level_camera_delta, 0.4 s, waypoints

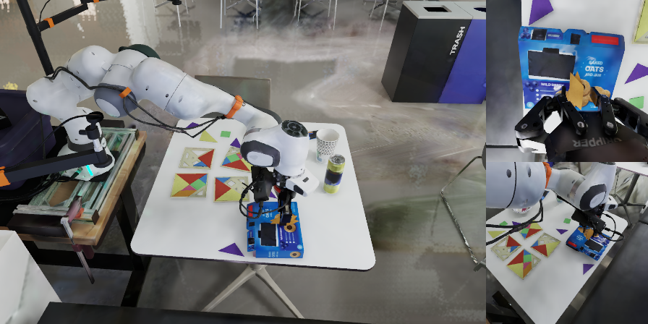R 122 858 734, -2 100 1, -3 -1 100, 53. Camera 920, 0 65 76, 100 0 0

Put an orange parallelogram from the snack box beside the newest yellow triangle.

R504507499499500498499
